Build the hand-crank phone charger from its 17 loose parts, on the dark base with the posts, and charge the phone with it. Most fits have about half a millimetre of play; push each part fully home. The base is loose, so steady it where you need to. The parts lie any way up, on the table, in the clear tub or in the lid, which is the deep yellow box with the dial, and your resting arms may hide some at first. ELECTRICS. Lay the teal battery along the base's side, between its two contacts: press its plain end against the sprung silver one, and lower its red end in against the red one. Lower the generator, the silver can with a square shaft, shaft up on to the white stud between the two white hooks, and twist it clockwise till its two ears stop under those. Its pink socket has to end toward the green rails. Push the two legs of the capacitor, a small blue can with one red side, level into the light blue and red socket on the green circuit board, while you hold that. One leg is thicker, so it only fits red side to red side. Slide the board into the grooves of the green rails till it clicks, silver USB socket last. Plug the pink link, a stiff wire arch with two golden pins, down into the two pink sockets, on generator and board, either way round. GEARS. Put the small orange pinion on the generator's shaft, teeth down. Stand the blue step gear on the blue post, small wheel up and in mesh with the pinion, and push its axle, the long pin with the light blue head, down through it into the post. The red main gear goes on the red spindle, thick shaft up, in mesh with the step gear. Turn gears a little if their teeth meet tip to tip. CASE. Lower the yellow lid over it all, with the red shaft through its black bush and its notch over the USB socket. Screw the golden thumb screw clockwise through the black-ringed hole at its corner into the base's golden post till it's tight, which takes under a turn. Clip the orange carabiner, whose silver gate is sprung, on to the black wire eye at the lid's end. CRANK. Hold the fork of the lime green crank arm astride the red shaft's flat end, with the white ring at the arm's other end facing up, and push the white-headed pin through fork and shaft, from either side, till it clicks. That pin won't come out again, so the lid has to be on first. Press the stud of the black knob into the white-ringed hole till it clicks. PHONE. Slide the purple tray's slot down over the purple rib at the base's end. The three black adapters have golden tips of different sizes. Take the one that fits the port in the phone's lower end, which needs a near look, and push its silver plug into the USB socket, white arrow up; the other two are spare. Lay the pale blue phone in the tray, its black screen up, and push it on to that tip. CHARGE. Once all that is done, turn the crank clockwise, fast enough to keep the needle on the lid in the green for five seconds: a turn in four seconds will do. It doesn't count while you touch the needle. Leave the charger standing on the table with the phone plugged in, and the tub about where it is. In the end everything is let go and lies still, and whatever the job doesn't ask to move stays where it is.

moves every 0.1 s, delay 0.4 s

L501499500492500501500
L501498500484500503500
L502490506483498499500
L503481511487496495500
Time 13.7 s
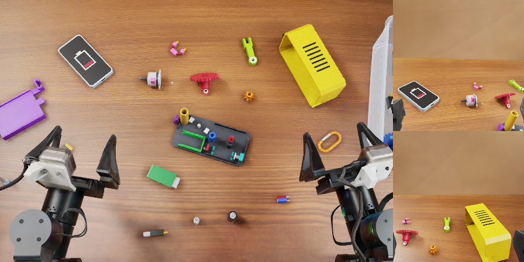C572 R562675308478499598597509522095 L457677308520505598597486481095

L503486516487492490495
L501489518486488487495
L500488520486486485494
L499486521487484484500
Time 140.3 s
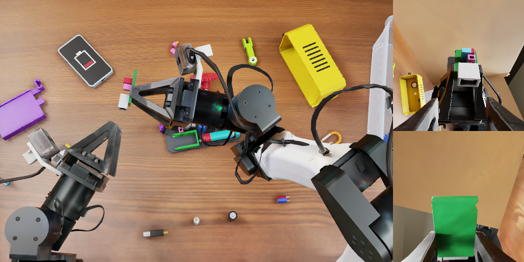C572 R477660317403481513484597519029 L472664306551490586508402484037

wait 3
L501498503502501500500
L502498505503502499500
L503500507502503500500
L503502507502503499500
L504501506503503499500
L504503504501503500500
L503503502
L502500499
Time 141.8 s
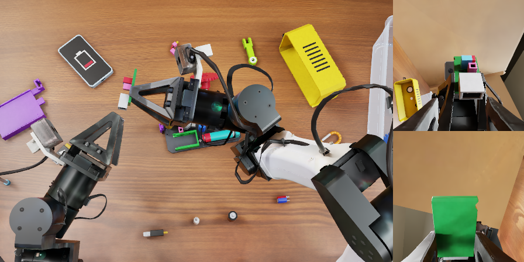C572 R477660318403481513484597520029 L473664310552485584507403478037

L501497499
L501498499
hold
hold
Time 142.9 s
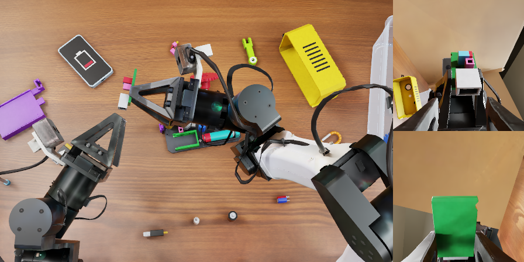C572 R477660318403481513484597520029 L474663309554484583507403477037

L503488505502500499500
L504488508
L504486508503499499500
L503491508
L501495508
L501498508500498500500
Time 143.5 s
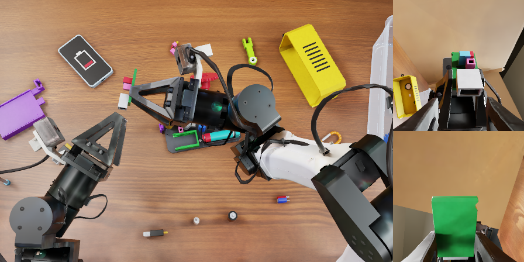C572 R477660318403481513484597520029 L475663310554484582506403478037

L501500507
L501496505
L500496504
R499500498 L500496504
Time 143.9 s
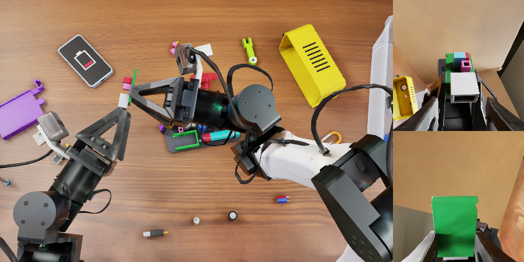C572 R477660318403481513484597520029 L476662311555483582505403477037

R499500498 L500496503
L500496503
L499496503
L499496503
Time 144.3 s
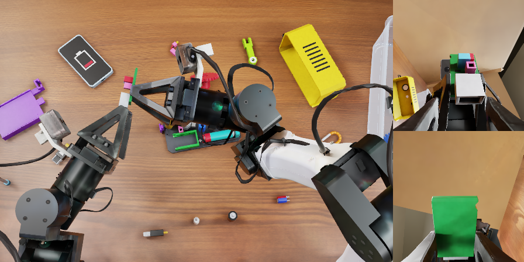C572 R477660318403481514484597520029 L476663312554484582505403477037

L499497502
L499497501
L500497500
L500498500
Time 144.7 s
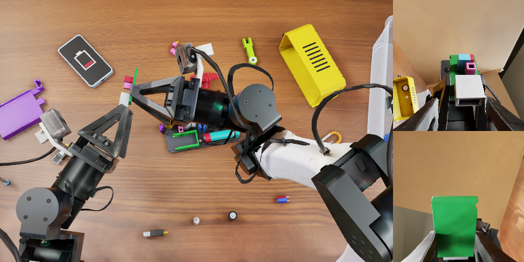C572 R477660318403481514484597520029 L476662313554484582505403478037

L500498499
hold
hold
hold
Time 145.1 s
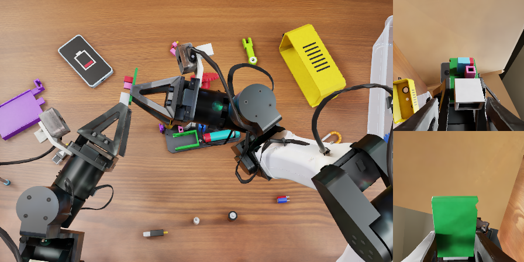C572 R477660318403481514484597520029 L476662313553484583506403477037

L501499499500501500463
L501499500500500500463
L500504500499500500478
L500504500498500500478
L500504500498500500478
L500503500
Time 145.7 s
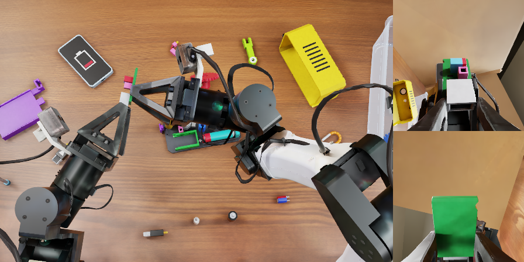C572 R477660318403481514484597520029 L476661313553482583506403475022

L500503500
L500503500
L500503500
L500503501
L500503501
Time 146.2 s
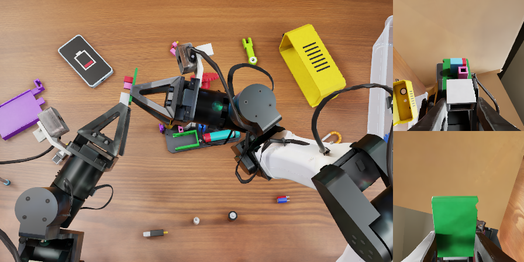C572 R477660318403481513484597520029 L476661313553482583506403475022

L500503501
L500503501
L500503501
L500503501
L500503500
L500502500
L500502500
L500502500
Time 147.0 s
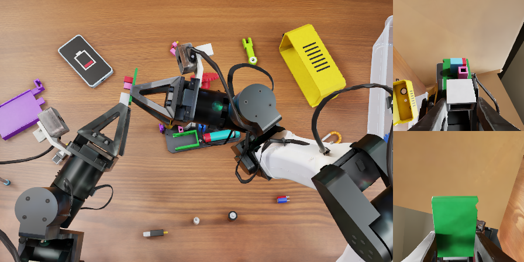C572 R477660318403481513484597520029 L476661313553482583506403476022

hold
R500499500501500500514
R500499500501500500512
R500499500501500500509
L500498499
L500498499
L500498499
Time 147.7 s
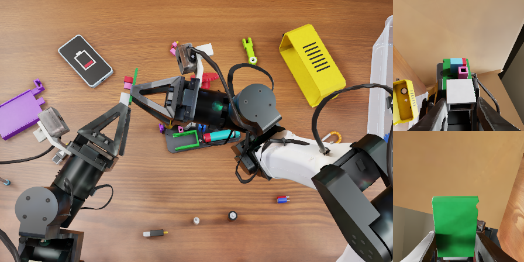C572 R477660318403481514484597520036 L476661313553483583506403477022

L500498499
L500498499
R506501500 L500498499
R511502499
R514503498
R515504498
R514503498
R512504498497500499500
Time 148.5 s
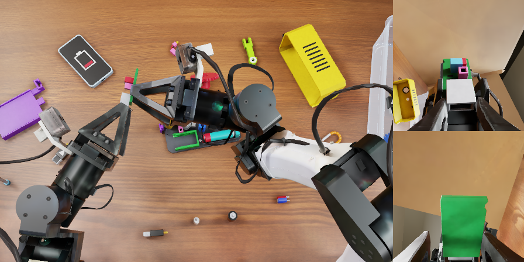C572 R477660318403481513484597521040 L476662313554484583506403477022

R511506498497500499500
R511506498497500499500
R510506499496500499500
R507505499496500499500
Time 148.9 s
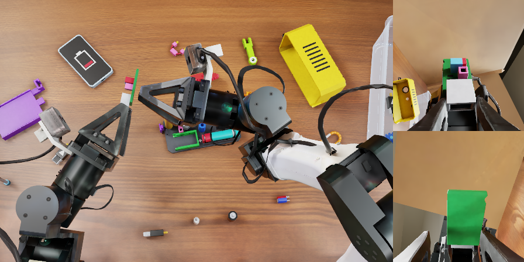C572 R481660317403480513484596523040 L476662313554484583506403477022

R505504499497500500500
R504504499497500500500
R503505500496500499500
R503506500496500499500
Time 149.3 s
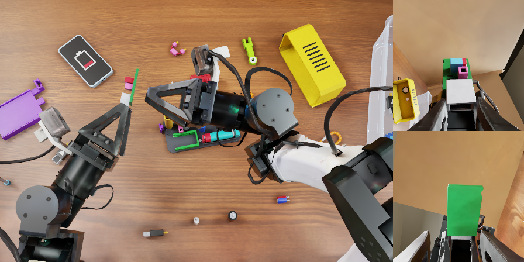C572 R484661317403481514484596523040 L476662313553484583506403477022

R503505500496500499500
R502505500496500499500
R501502500
R501502501
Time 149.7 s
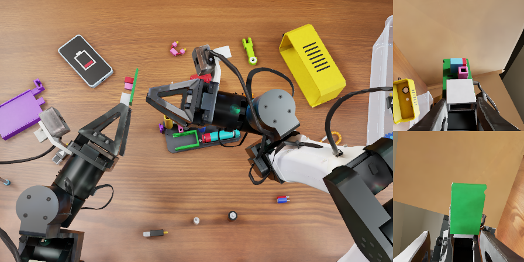C572 R484660317403480513484596523040 L476662313553484583506403477022

hold
hold
hold
hold
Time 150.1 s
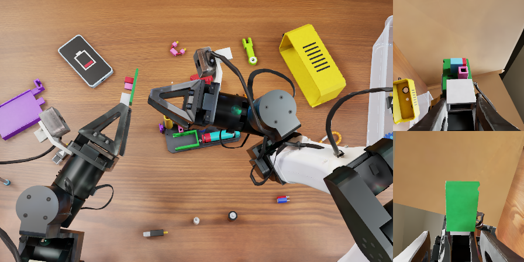C572 R485661317403481514484597520040 L476662313553484583506403477022

R499504509505505495500
R498508518510510491500
R501509522517513487500
R503506524522515486500
R505504525525514485500
R505504524526513484500
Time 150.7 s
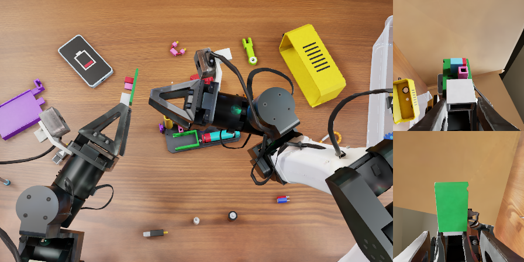C572 R485665318402487515489598517040 L476662313553484583506403477022

R507505523526511483500
R508505522526510481500
R509505520526508480500
R510504519526506480500
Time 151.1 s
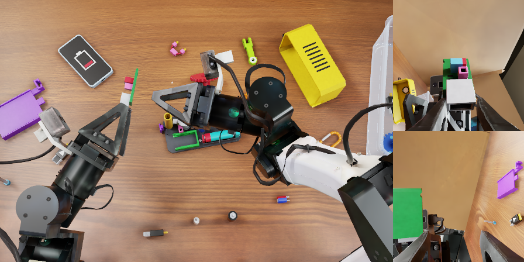C572 R486674321403505524511596525040 L476662313553484583506403477022

R512505517526504479500
R513505516524502478500
R514505513523500478500
R514504512523498478500
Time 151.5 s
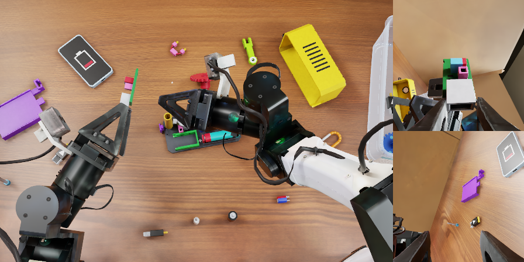C572 R490683324408523532534587537040 L476662313553484583506403477022

R515504510523497478500
R515504510522495477500
R517504508520494477500
R518503507519492477500
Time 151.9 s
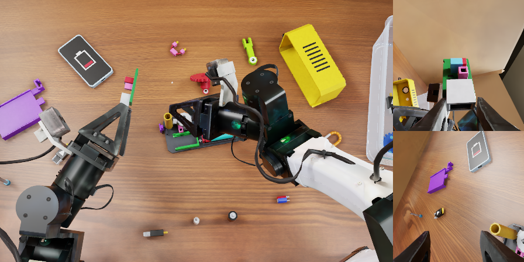C572 R496691323416541535554570547040 L476662313553484583506403477022

R518502505519490478495
R518501505518489478495
R519501503517488478500
R519500502516487478500
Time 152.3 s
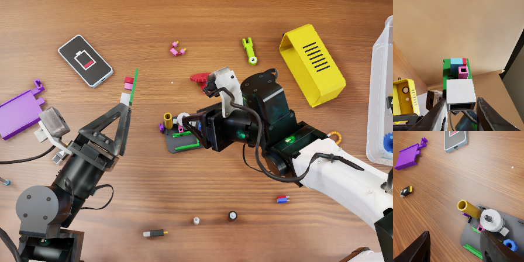C572 R503698321426558534565550557040 L476662313553484583506403477022

R520499501515485479500
R520499501513484479500
R520498500512483479500
R520497499512482480500
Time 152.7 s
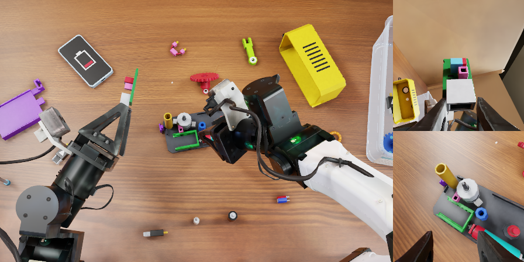C572 R511704316438572531568528568036 L476662313553484583506403477022

R521496497511481481500
R521496496510481481500
R521495496508480482500
R521494495507479482500
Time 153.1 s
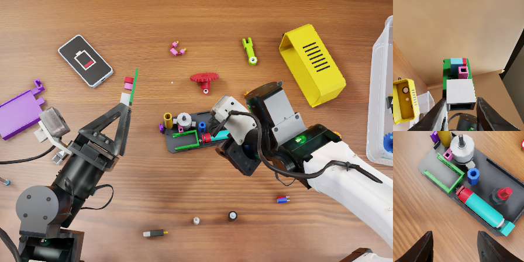C572 R519708310452584524560511579036 L476662313553484583506403477022

R521493495506478483500
R522493495506477484500
R522492494505477485500
R522492492503476485500
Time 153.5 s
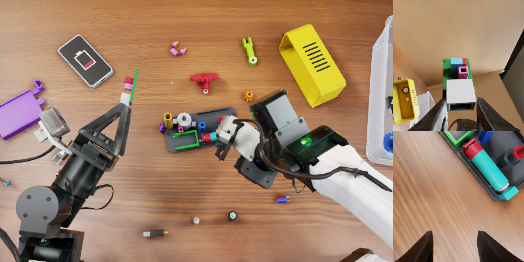C572 R528710303466593516545500589036 L476662313553484583506403477022

R522491491502476485500
R521490492501476486500
R519490494501476488500
R516491495500476489500
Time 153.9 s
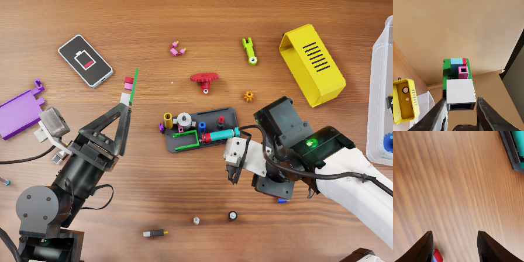C572 R537710296480598508524497597036 L476662313553484583506403477022

R511493499501481492500
R505498504503487495500
R501503507503492498500
R501507504502495498500
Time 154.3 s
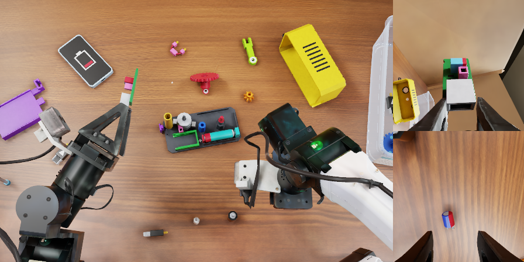C572 R545709289494600499502501600036 L476662313553484583506403477022

R502509502501496498500
R503511499499497497500
R502511499499498498500
R502512499499498498500
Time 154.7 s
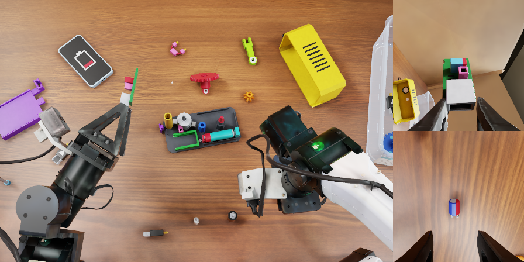C572 R547709288498600498490502600036 L476662313553484583506403477022

R503512498499498497500
R503509499499498497500
R502507500499498497500
R501506501499498498500
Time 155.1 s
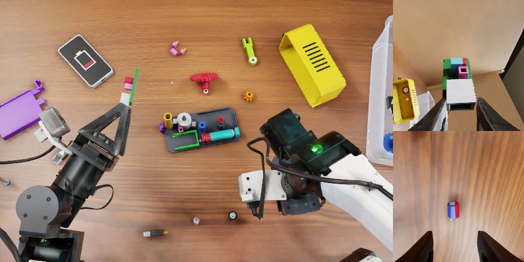C572 R547711287498600499489501599036 L476662313553484583506403477022

R501505501499498498500
R501505501499498498500
R501505501499498498500
R501504501
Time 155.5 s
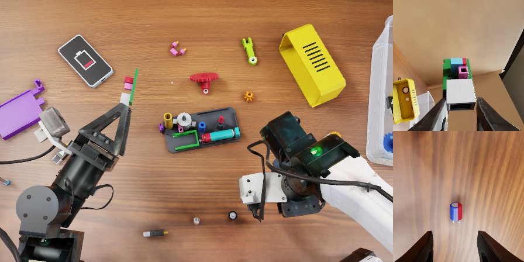C572 R548712287498600499489501599036 L476662313553484583506403477022

R501503500
hold
hold
hold
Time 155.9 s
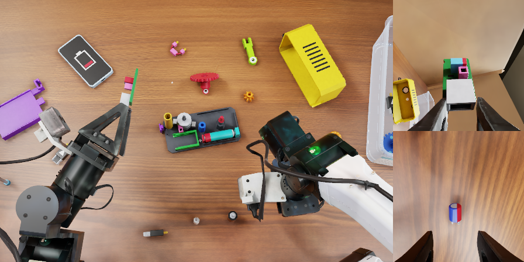C572 R548713287499600498488502599036 L476662313553484583506403477022

hold
R498508499
R497514499499499500500
R499512497
R499509497
R498507499
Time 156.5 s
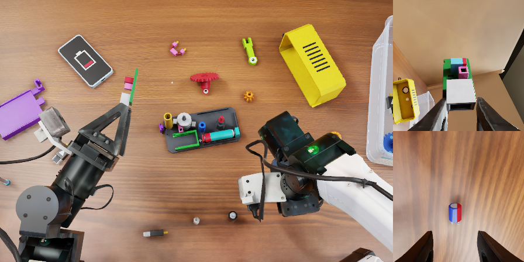C572 R548714287500600498488502599036 L476662313553484583506403477022

R499508499
R499508498
R499508498
R499508498
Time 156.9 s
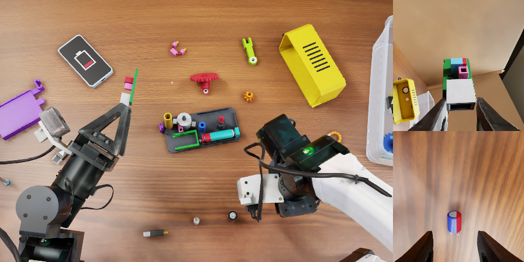C572 R548718287500600498488502599036 L476662313553484583506403477022

R499508498
R500508499
R500508499
R500506499
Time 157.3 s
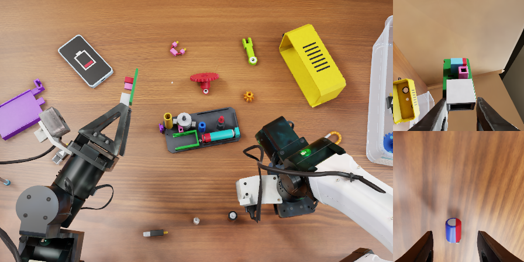C572 R548721287500600498488502599036 L476662313553484583506403477022

R500503499
hold
hold
hold
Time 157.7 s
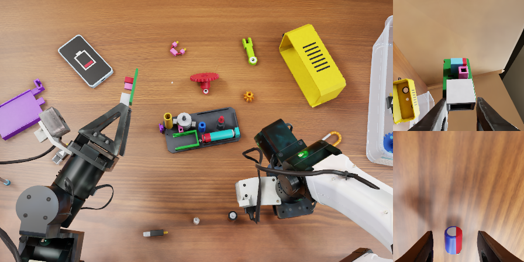C572 R548724287500600497487503599036 L476662313553484583506403477022

R499500500500500500465
R500500500500500500465
R500500500500500500489
R499500500500500500489
R500500500500500500489
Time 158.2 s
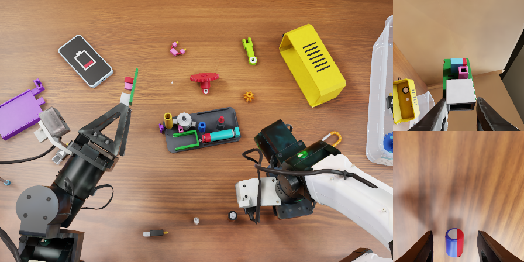C572 R548724287500600497487503599024 L476662313553484583506403477022

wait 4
R498485504502503501490 L505508500502502505490
R495471508503505501490 L510515500504505511490
R492462513505506503490 L512521501504506514490
R487456524507513505490 L516518502507507518490
R488456523506520505490 L519510502512508521490
R489456523504526504490 L521510502514509523490
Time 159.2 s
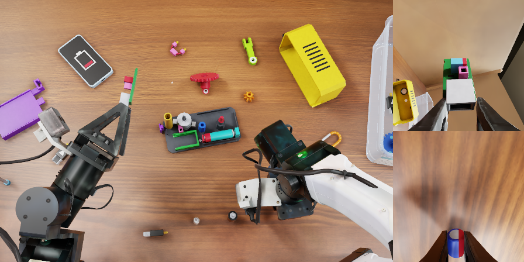C572 R549723286501600495488505599013 L476661313554482583507403475022

R490455523503529503490 L523510502515510525490
R490455524504531504490 L523509503516510525490
R490457524504532504490 L523505503518511525490
R489462524502532504490 L523505504518511525490
